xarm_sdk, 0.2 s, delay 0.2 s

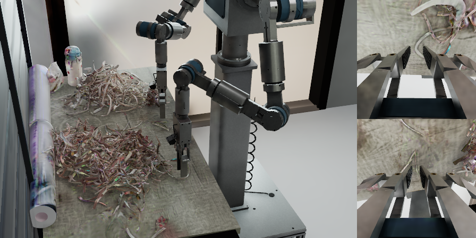R 283 -30 48, 0 1 -100, -25 -97 -1, 19. L 315 362 48, 0 0 -100, 0 -100 0, 32. Base. Camera 719 1715 1109, -24 -82 -52, -96 28 0
right.set_servo_cartesian([283.2, -29.8, 48.4, -179.4, 0.2, -14.3])
right.set_gripper_position(172)
left.set_servo_cartesian([315.5, 361.7, 47.7, -179.7, -0.1, -0.2])
left.set_gripper_position(290)
base.move(0.0, 0.0, 0.0)

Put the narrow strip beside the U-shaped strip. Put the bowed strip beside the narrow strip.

right.set_servo_cartesian([282.2, -30.6, 18.4, -179.5, 0.3, -14.7])
right.set_gripper_position(186)
left.set_servo_cartesian([315.5, 363.8, 16.9, -179.7, -0.1, -0.6])
left.set_gripper_position(301)
